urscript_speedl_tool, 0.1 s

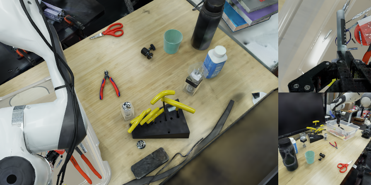R -271 732 106, -22 96 16, 52 -3 85, 10. Camera 823, 1 89 45, 100 -1 0

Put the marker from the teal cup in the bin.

speedl(in_tool([-0.022, 0.005, 0.063, 0.00, 0.00, 0.00]), a=5)
rq_move(254)
